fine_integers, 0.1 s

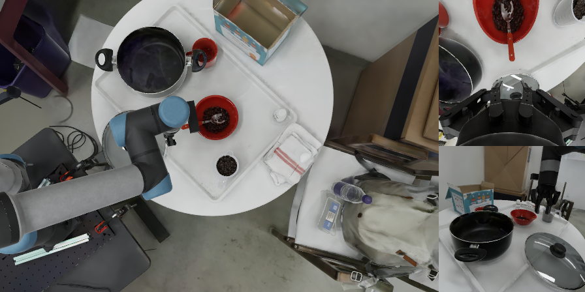R 485 -48 161, -16 16 -97, -55 -84 -4, 42. Camera 494 -285 1260, 7 7 -100, 71 -70 0
48503,-4811,16073,-28955,8567,3078,4205

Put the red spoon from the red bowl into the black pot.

54900,-7965,15110,-28834,7572,5396,3843
